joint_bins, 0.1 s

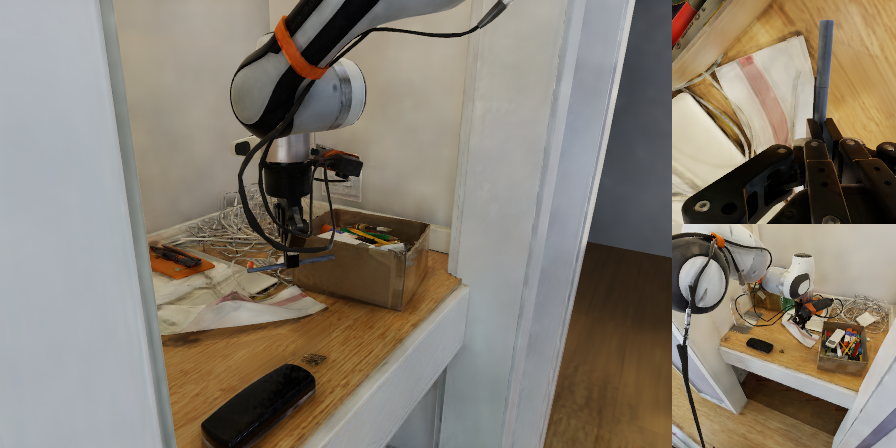R joints -1 40 -6 -90 3 130 -67, 699 -68 110, 0 -1 -100, -87 50 -1, 7. Camera 202 413 413, 60 -72 -33, -77 -64 0

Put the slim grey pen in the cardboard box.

126 128 126 130 130 126 134 0
